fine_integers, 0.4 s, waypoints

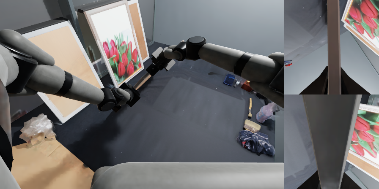R 654 -9 322, 45 33 -83, 47 71 53, 13. L 575 105 238, 85 -21 -48, 46 71 52, 14. Base. Camera 64 60 734, 69 0 -72, 0 -100 0
65406,-873,32223,8540,25865,6745,1325,57510,10540,23788,8798,18815,2458,1395,0,0,0

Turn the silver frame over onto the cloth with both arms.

63770,-2494,27703,8352,24905,8636,0,56954,9869,19703,9315,18029,3946,0,2,4,1
